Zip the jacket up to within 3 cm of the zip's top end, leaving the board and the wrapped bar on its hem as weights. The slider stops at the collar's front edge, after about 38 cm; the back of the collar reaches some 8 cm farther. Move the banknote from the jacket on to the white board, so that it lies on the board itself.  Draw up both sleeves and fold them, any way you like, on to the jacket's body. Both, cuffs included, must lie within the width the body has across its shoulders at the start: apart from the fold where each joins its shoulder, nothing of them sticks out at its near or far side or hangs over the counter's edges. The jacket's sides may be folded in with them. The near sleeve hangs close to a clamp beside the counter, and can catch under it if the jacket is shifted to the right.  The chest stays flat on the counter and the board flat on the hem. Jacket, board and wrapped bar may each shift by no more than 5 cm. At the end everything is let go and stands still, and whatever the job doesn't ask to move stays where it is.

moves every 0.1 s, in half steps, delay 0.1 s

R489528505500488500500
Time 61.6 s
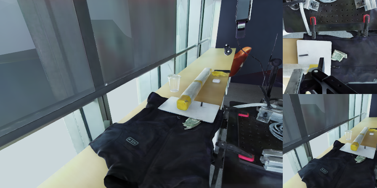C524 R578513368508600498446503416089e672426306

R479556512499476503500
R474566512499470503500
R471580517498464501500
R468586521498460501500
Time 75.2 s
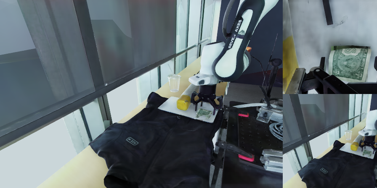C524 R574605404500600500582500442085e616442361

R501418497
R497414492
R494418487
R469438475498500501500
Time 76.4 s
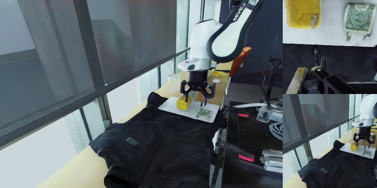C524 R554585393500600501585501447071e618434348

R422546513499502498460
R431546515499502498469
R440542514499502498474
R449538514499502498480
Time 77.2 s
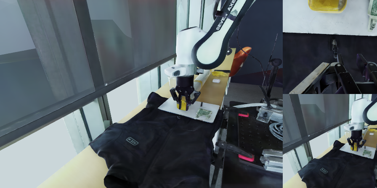C524 R542590394500600501584500446031e611440352

R466528513
R472526512
R476524511
R483524511
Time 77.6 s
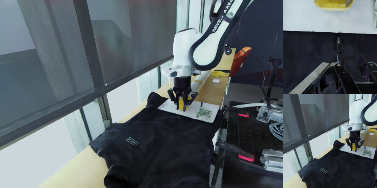C524 R540591394500600501584500446031e609442353

R485522510
R485520510
R485520510
R487518509
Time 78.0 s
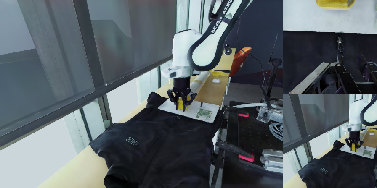C524 R539592395500600501584500446031e608443353

R490516507
R495510503
hold
hold
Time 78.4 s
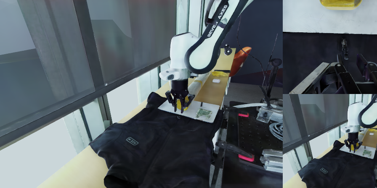C524 R538595396501600500584500445031e607444355

R503494501
R503494498
R503494498
R503494498
R503494498
R503494498
R503494498
R503494498
R503494498
R503496498
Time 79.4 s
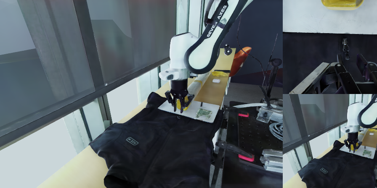C524 R537594396501600500584500445031e607445355

R505498497
R505500497
R505502497
hold
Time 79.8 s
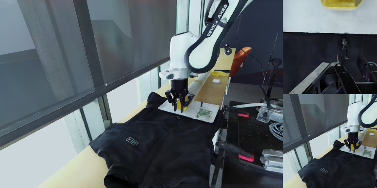C524 R538594396501600500584500445031e607444354

hold
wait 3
R497516502
R498530504
R498532504
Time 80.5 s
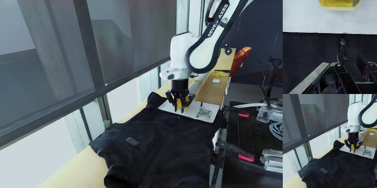C524 R538594395501600500584499445031e607444354

R495542503
R492546506
R491546504
R489544505
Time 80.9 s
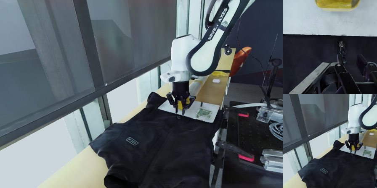C524 R539597395501600500584499446031e606445355

R487536506
R486534507
R484534508
R483536511
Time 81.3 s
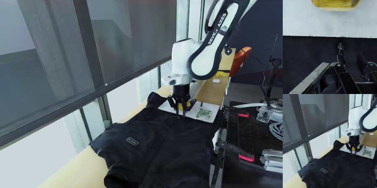C524 R540600395501600500584499446031e605447356

R482534509
R482530509499500503469
R481524511499500503469
R481520511499500503472
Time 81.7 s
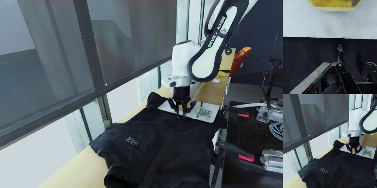C524 R540602395501600500584499446023e604448357

R490522507500500500482
R496524501499500498491
R497524502499500498492
R497518502499500498492
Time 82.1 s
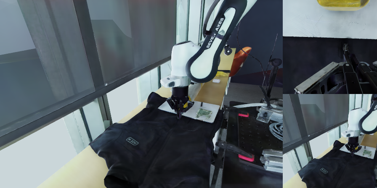C524 R538603396500600501584500446008e603449358

R497512502
R497504502
R497498502
R497496502
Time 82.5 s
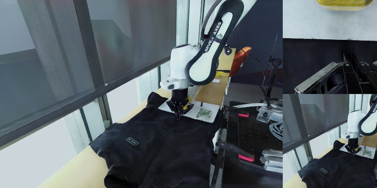C524 R538605396501600500584499446008e602451359

R497494502
R497494502
R497494502
R497494502
R497494502
R497494502
R497494502
R497494502
R497494502
R497494502
R497494502
R497496502
R497496499
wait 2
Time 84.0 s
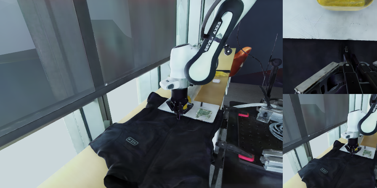C524 R538605396501600500584499446008e602451358

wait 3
R494500492
R491500482
R487500473
R483500468
R471500449
R460500433
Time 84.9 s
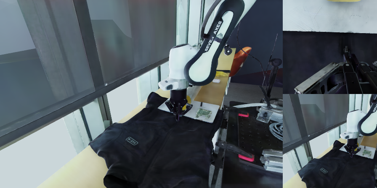C524 R536604393501600500584499446008e601451357

R462500436
R457502428
R456502426
R462504436
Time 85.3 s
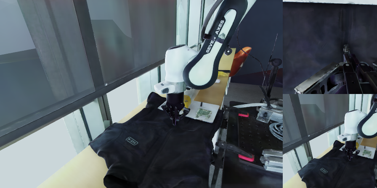C524 R530604383501600501584500446008e598451353

R460504433
R458506429
R463508438
R460510433
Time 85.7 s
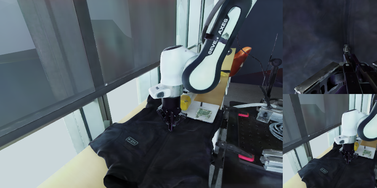C524 R522603372500600501584501446008e595451347

R457512428
R463516438
R459518431
R457518428
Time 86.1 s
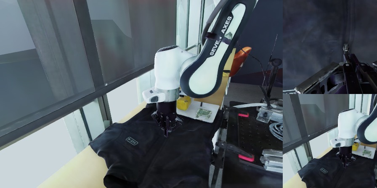C524 R517602363499600501584501446008e593451344

R463518438
R460520433
R458520429
R463520438
